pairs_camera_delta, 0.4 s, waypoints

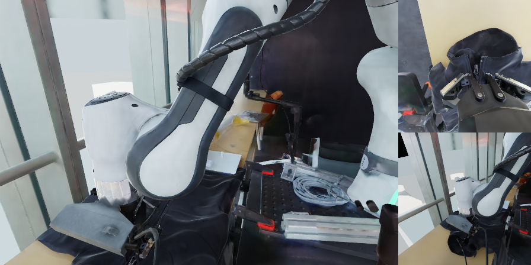R -139 267 433, 1 94 34, -94 -11 32, 29. Camera 448, 0 -94 -34

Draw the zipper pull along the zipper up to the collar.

position x=+0 y=-10 z=-3 rotation rx=+0.0 ry=-0.1 rz=+0.0 grip=+15
